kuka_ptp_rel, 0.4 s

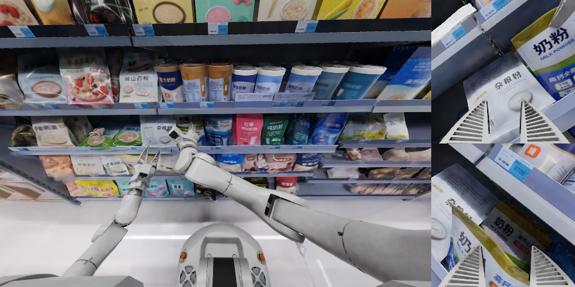R joints -23 1 -64 -102 4 -58 -39, 625 202 222, 95 25 -20, 32 -75 59, 73. L joints 80 30 -4 -94 8 -24 19, 549 399 129, 99 5 9, 9 -82 -57, 51. Base. Camera 55 23 618, 75 2 -66, 1 -100 -2

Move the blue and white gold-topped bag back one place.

R: PTP_REL {A1 11.01, A2 -9.53, A3 -1.45, A4 -8.51, A5 5.40, A6 -7.64, A7 16.83}
R: GRIP(63.5)
L: GRIP(52.1)
